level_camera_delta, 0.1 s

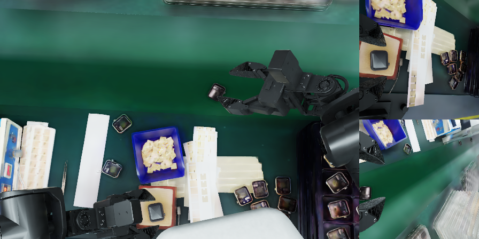R 105 909 310, -71 62 32, 43 3 90, 63. L -60 1031 29, 63 77 10, 17 -1 -99, 57. Camera 1089, 0 97 25, 100 0 0

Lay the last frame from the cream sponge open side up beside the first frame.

R500500500500500500501 L501499503501500500501
